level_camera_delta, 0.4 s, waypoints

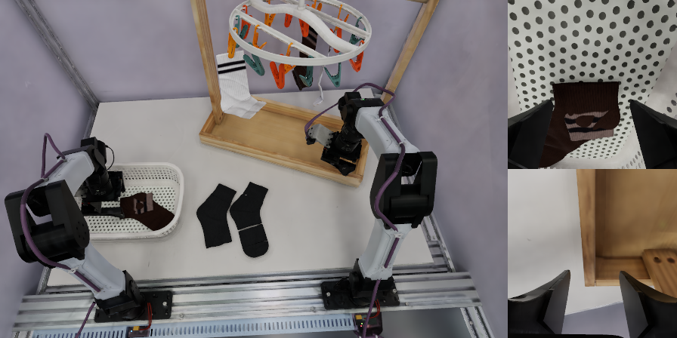R 267 795 501, -11 99 6, 32 -2 95, 55. L -437 851 405, -24 97 -3, -18 -1 98, 85. Camera 888, -2 85 52, 100 2 0

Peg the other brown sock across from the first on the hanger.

R508496496498499498501 L500500500500500500501
